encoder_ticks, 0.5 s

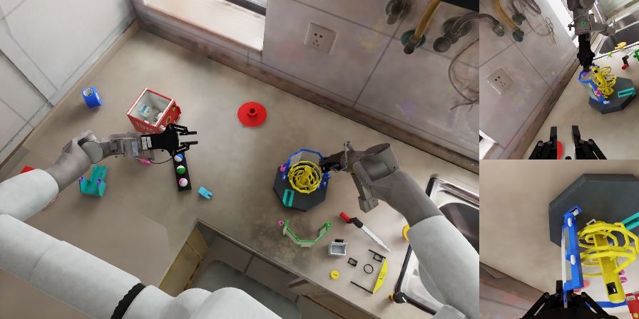R joints 108 17 -125 -67 -85 -39 -23, 565 -10 130, 26 43 -87, -85 53 1, 3. L joints -25 99 60 -94 -59 -58 -31, 406 336 234, 58 -82 -4, -70 -47 -54, 19. Camera 99 26 1024, 36 19 -91, 47 -88 0
3274,2241,621,1281,1086,1600,1782,3,1765,3170,2730,979,1376,1385,1696,19

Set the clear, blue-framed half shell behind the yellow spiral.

3259,2241,616,1282,1083,1610,1790,0,1765,3170,2730,979,1376,1385,1696,19
